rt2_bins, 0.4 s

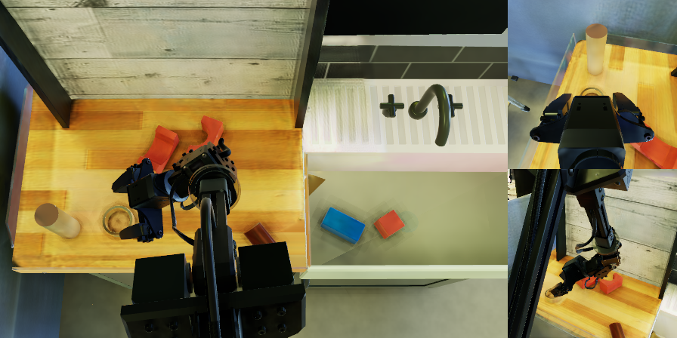R 300 160 147, -17 74 -65, 97 23 1, 51. Camera 150 3 817, 30 -1 -95, 2 -100 1

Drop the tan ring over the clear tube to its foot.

0 128 134 121 132 129 132 2
